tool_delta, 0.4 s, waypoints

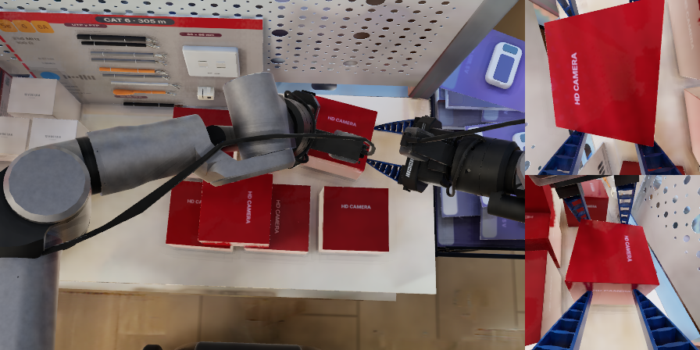R 194 908 231, -75 58 31, 26 -17 95, 51. L 72 909 258, 30 92 25, -24 33 -91, 51. Camera 994, 0 98 19, 100 0 0

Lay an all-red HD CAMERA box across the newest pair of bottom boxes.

R554501466502503499499 L526489440502503500499
